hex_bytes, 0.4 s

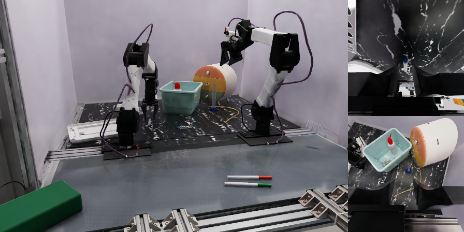R 279 157 1415, -48 49 73, 84 1 55, 58. L -128 435 1312, -2 100 -7, 100 2 4, 37. Camera 456, 0 31 95, 100 0 0

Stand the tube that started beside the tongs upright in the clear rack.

8008008008008008005A77FD7FF8157FF802800941
